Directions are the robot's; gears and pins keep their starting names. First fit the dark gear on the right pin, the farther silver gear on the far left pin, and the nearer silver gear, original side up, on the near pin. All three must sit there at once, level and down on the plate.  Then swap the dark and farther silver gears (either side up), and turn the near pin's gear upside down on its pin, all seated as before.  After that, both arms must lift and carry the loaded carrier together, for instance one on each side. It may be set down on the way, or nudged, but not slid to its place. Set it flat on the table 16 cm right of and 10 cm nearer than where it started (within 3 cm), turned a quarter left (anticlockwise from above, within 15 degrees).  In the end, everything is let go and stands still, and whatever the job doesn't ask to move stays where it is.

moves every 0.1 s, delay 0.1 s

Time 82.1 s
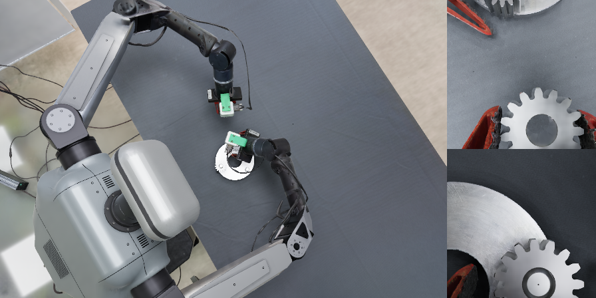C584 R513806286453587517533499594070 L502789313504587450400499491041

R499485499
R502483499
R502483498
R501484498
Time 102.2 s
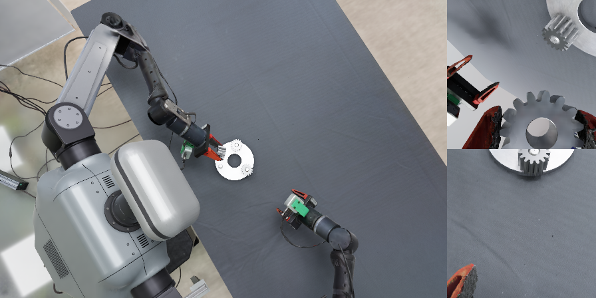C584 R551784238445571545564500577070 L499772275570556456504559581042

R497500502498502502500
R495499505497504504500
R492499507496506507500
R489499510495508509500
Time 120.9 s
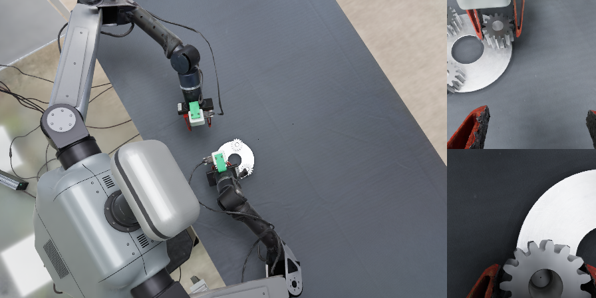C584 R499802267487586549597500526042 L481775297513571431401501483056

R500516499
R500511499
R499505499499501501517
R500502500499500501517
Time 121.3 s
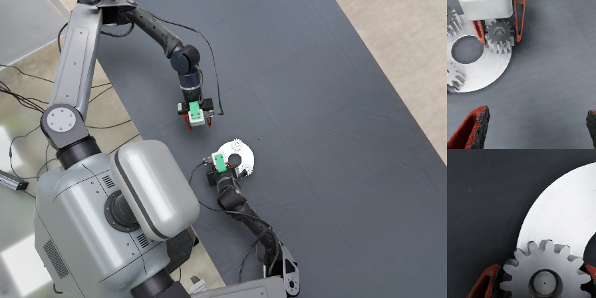C584 R499805267487586549596500526043 L481775297513571431401501483056

R499502500499500501514
R499503499
R498504499
R498503499
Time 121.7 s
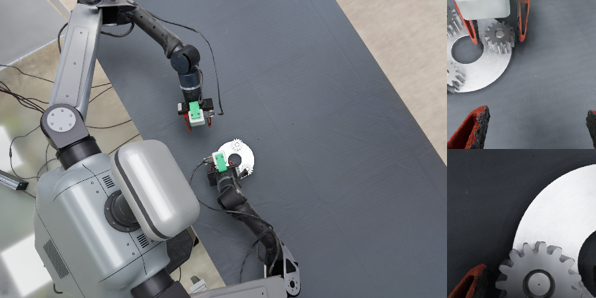C584 R500805268487586549596500526058 L481775297513571431401501483056

R499502499
R499495500
R500488500
R500485500
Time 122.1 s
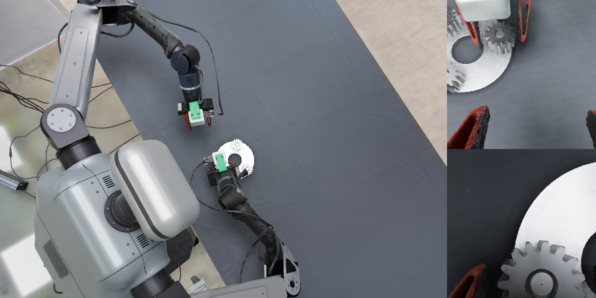C584 R499804268486587548596501526058 L481775297513571431401501483056

R500483500
R500484499
R500484500
R500484500
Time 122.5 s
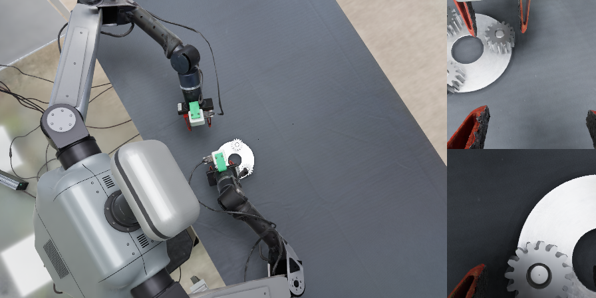C584 R499798268486586548596501526058 L481775297513571431401501483056

R500486500
R500491500
R500496499
hold
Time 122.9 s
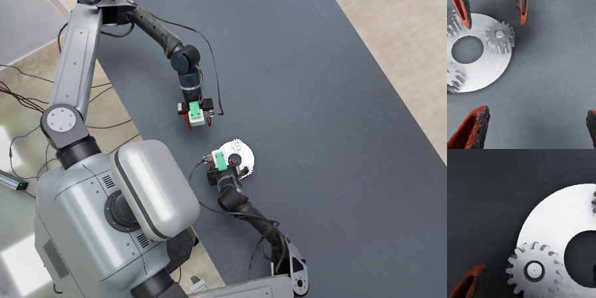C584 R499794268486586549596501526058 L481775297513571431401501483056

hold
hold
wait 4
R501501501501502499500
R501502503504506499500
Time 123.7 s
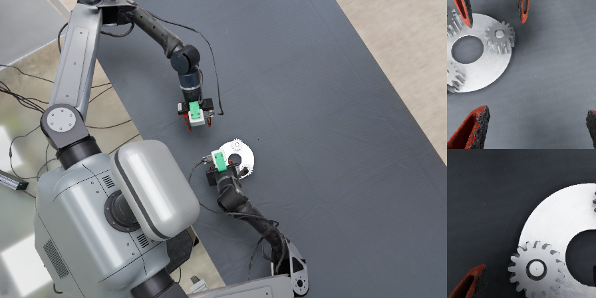C584 R499794268487586549597500526058 L481775297513571431401501483056

R500503506507510499500
R498505505508514500500
R498503506510516500500
R498500506512517501500
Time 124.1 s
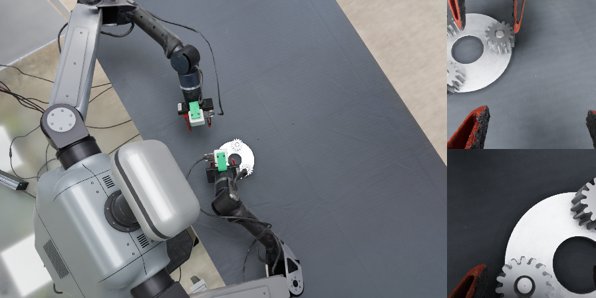C584 R501794271498581559600497509058 L481775297513571431401501483056

R496498504512516502500
R497497502509513502500
R497498500506507502500
R497498501503502501500
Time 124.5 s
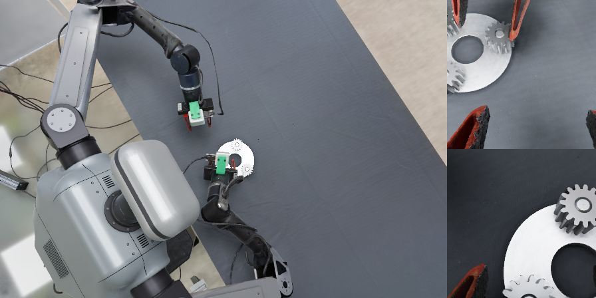C584 R501793272510571569599499487058 L481775297513571431401501483056

hold
hold
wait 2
L504502499500501500500
L513507499501503500500
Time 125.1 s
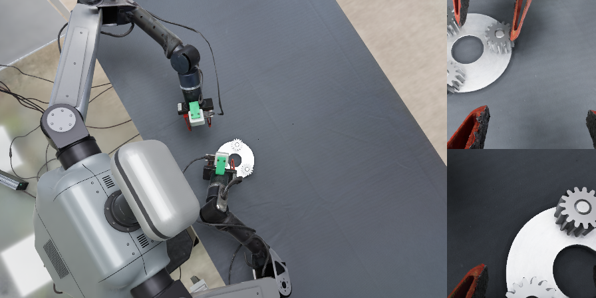C584 R501793272510570570599500486058 L482775297513571431402501483056

L525514495503507500500
L536520488503510500500
L545523480503513500500
L549525472503514500500
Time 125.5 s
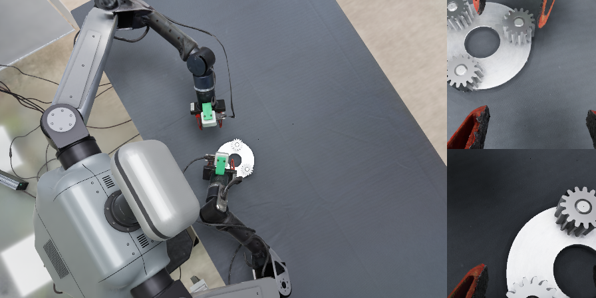C584 R501793272510570570599500486058 L492781298507575434400501490056

L551523463503515500500
L549521456503516500500
L544517451502516500500
L537513449501515501500
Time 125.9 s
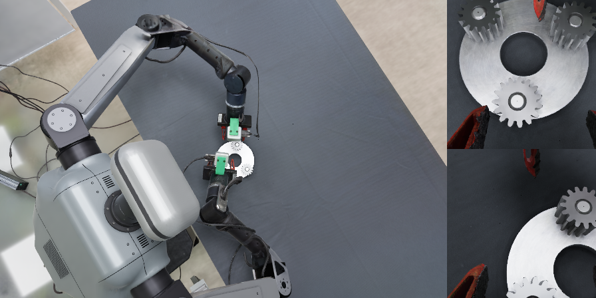C584 R500793272510570570599500486058 L511791288495578438400501509056

L529509452500513501500
L521506459500510500500
L512503471500506500500
L504501484500503500500
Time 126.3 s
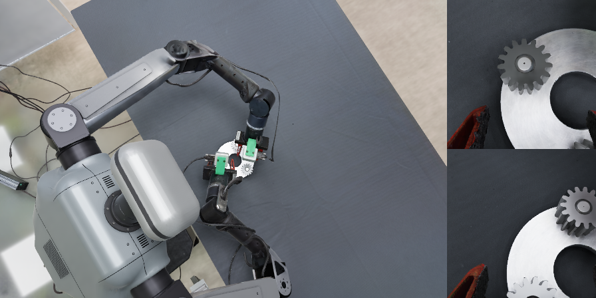C584 R500793272510570570599500486058 L521795275487579440402500522056

L500500494
hold
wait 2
R500505502 L499502498
R500509503 L499503497500502500500
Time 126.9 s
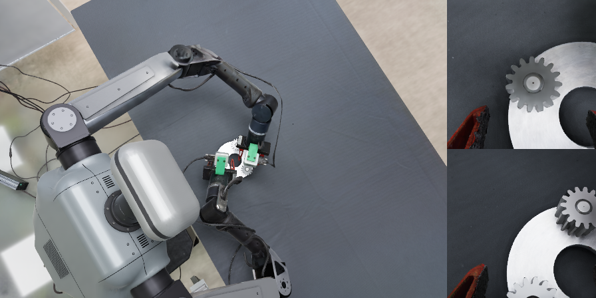C584 R500793272510570571599500486058 L522795271485579440403500524056

R500512503499501499500 L499504497
R500511504 L500504496
R499509504 L500504496
R500509503 L500504496
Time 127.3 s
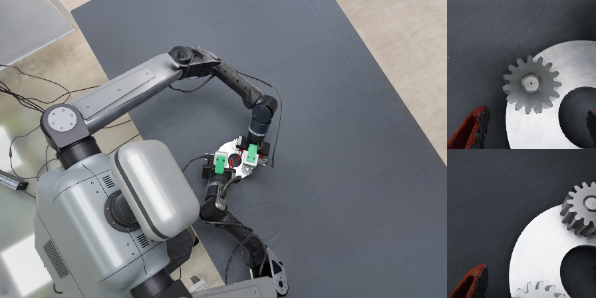C584 R500796273511570570599500485058 L522796270484579440403500525056

R500508503 L500503497
R500507502 L500504497
R500506502 L500505498
R501507501 L500505498
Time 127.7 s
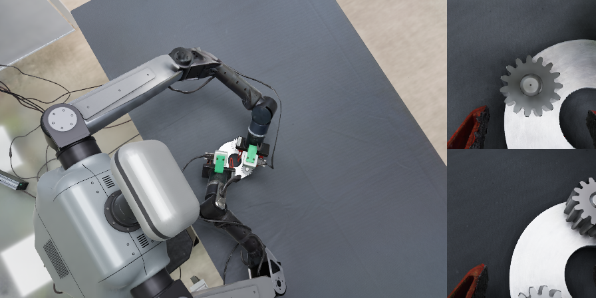C584 R500798274511570570599500485058 L521798270484579440403499525056

R501506501 L501505498
R501506500 L501505498
R501505500 L500504498
R501506500 L500504498
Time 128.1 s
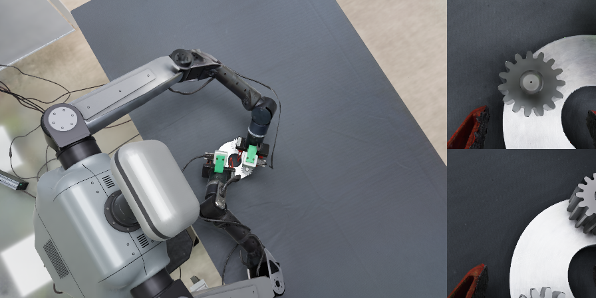C584 R499800274510570571599500485058 L521800270484579440403499525056

R502506501 L501504498
R502505500 L501503498
R501505500 L501503498
R501505500 L501504498
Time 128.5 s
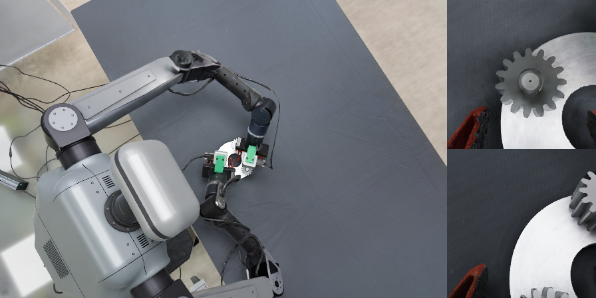C584 R499802274510570571599500485058 L521801270484579440403499526056

R502506500 L501504498
R502505500 L501503498
R502505500 L501503498
R502506500 L501504498
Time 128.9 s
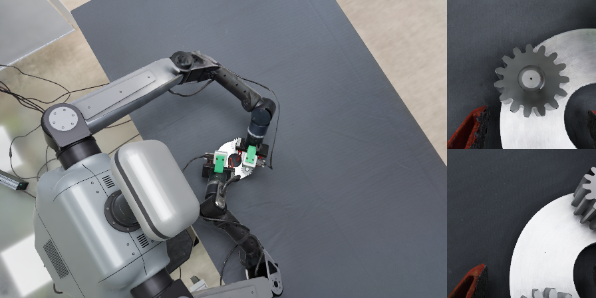C584 R499803274510570571599500485058 L521802270484579440403499526056

R502505500 L501503498
R502503500 L501501498
R502502500
R502502500 L501500498
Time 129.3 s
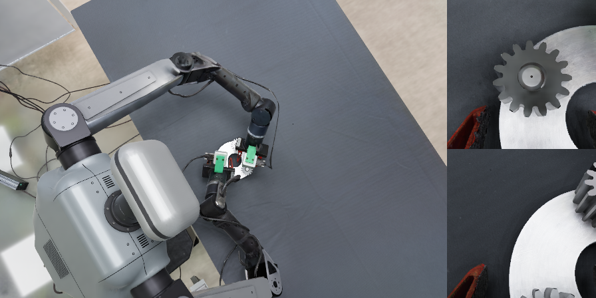C584 R499804274510570570599500485058 L521803270484579440403499526056

L501500498
L501500498
hold
hold
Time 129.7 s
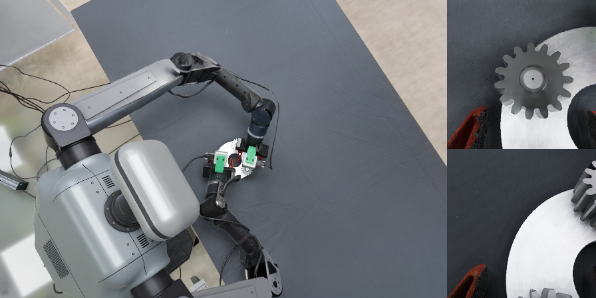C584 R500804274511570570599500485058 L521803270484579440403500526056

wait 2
R500502500 L500501499
R500505501 L501503498
R500508500 L501506498
R500508500 L500508499
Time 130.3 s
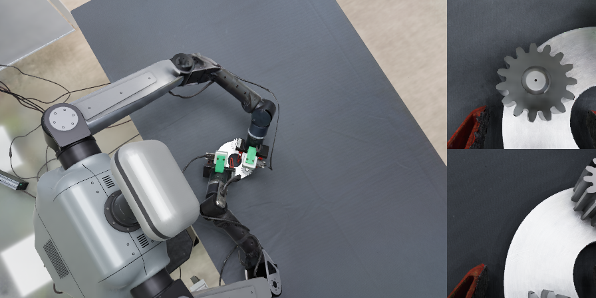C584 R500806275511570570599500485058 L522804269484579440403500526056

R499508500 L499508500
R500505500 L500505500
R499502500500501501460 L500502499500501501460
R499501500500501501460 L500500499500501500460
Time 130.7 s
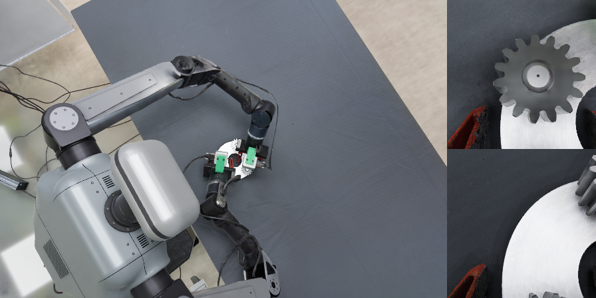C584 R500808275511570571599500485051 L522806269483579440403499526050

R499501500500500500460 L501500500501500500460
R499501499500500500460 L500500500501500500460
R499501499500500500460 L501500500501500500460
R499495499 L501494500
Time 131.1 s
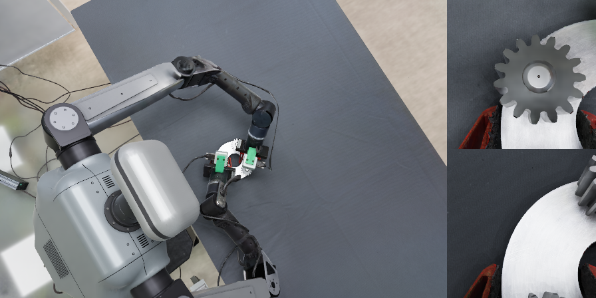C584 R500808275511570571599500485044 L522806269483579441404499527044

R499489499 L500488500
R500484500 L500485501
R499481501 L501480503
R501482503 L503480505
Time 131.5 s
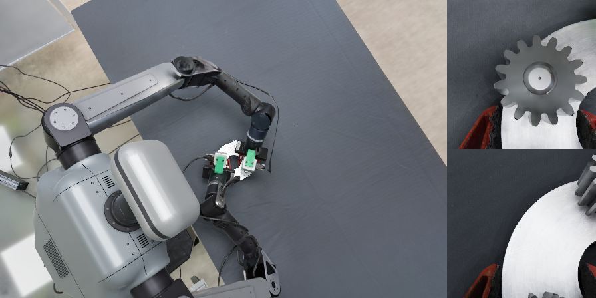C584 R499806273511572569599500484044 L521805268483579441403499526044

R501486504 L504485506
R500491503 L503490505
R500492503 L502491505
R500492503 L502491505
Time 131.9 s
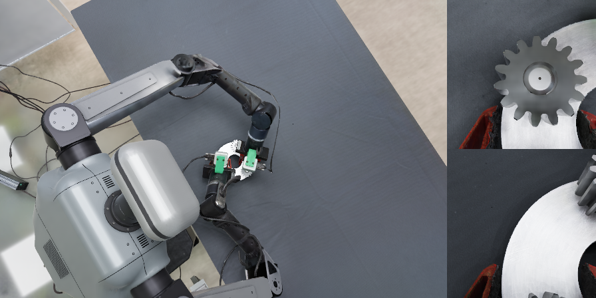C584 R500804273511572569599500484044 L521803268483579441403499526044

R500493503 L502491505
R500493503 L502492505
R500495502 L502494504
R499498501 L501496503
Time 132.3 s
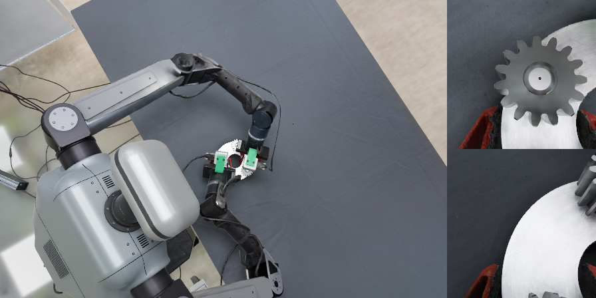C584 R500803274511571569599500484044 L521802268483579441403499526044

L501498502
L501499502
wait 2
R499500494500496501490 L501499498500496500490
R498500488500492501490 L501498495500492500490
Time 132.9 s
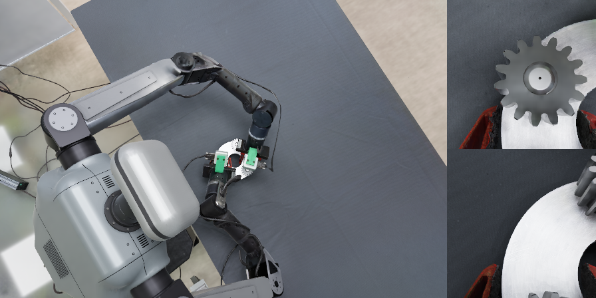C584 R500802274511570570599500485044 L521801269483579441403498525044

R498499484499489500490 L502499493499490499490
R499500483499491500490 L501500492499491499490
R498501483499491501490 L499501493500491499490
R499501483499490501490 L500501493500490499490
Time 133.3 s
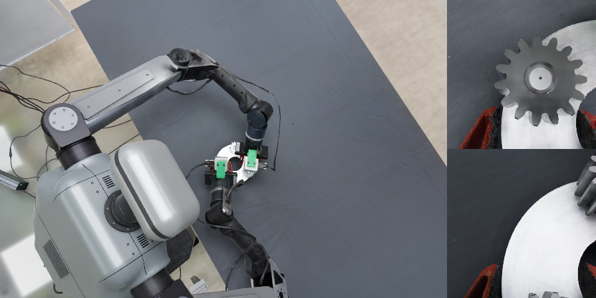C584 R500801269502570572600499498044 L522800267491579439401498513044

R500501482499490501490 L500501492500490499490
R500501483499491500490 L500500492500491499490
R500502482498491500490 L500501492499492499490
R500502482498491501490 L500501492499491499490
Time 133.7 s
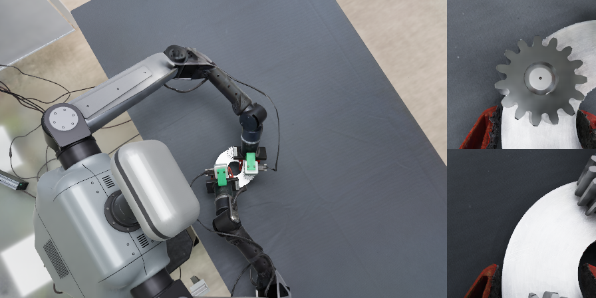C584 R499801264492570571599499512044 L522800264500579439400498499044

R501501482499490501490 L500501492500490499490
R500501483499491501490 L500500492500491499490
R501501483499491500490 L500500492499491499490
R501502482499491500490 L499501491499491499490
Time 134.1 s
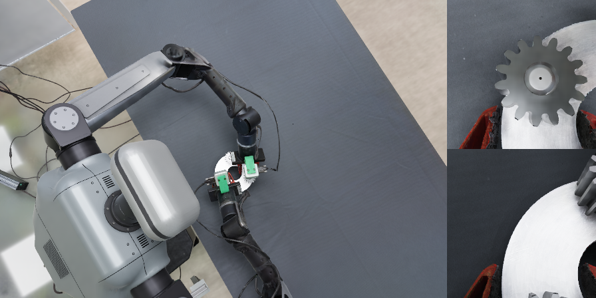C584 R500801258482570569597499525044 L522800262508580440401498485044

R501501482499490500490 L500501491499491498490
R502501484499491500490 L500501492499491499490
R502502484499491500490 L499500493500491499490
R503502483499491500490 L499500492500490498490
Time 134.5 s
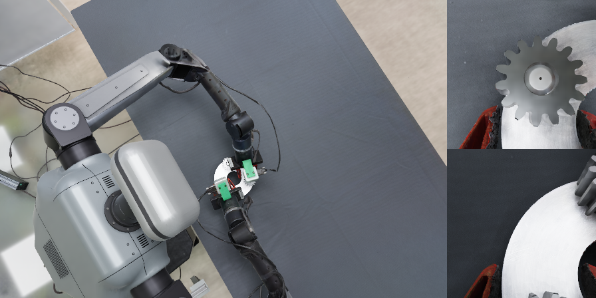C584 R500801252473570566592499538044 L521799259515580441404498472044

R503502483499490501490 L499500491499491498490
R502502484499492501490 L499501491499492498490
R503502484499492500490 L500500491499492498490
R502501483499491501490 L499500490499491498490
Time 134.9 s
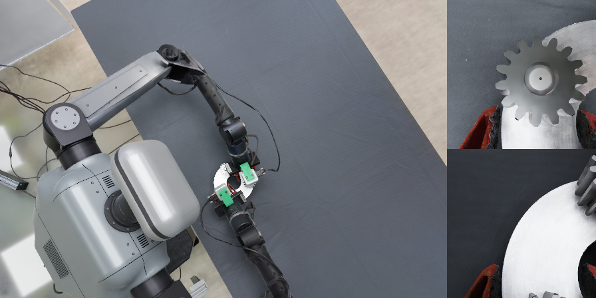C584 R500801247465570562587499550044 L520799257522580444408498460044

R503502483499490501490 L500500490499490498490
R503502485499492501490 L499500491499492498490
R503502485499492500490 L499500490499492498490
R503502483499491500490 L499501489499491498490
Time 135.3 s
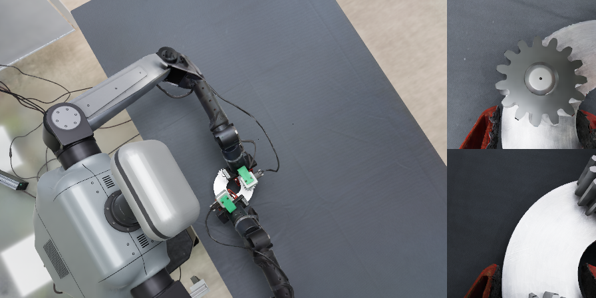C584 R500801241456570556578499562044 L519799254530580449416498446044

R503502481498490500490 L499501487499491498490
R503502484498492501490 L499500487499493498490
R503502484498492501490 L499500488499492498490
R504502483498490500490 L499501488500490498490
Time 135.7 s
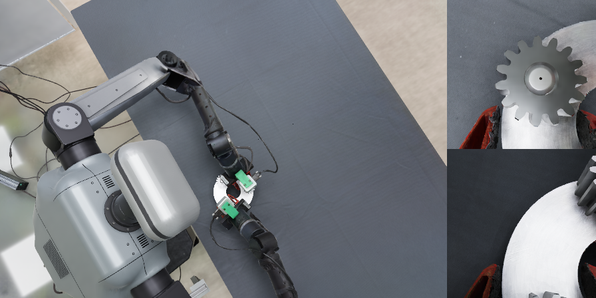C584 R501801236449570551569498572044 L519800252537580453424498436044

R504502481498490501490 L497501486499490498490
R503502484498492501490 L498500486499493497490
R503502483497492501490 L498501486499493498490
R504502482497491501490 L498501486499491498490
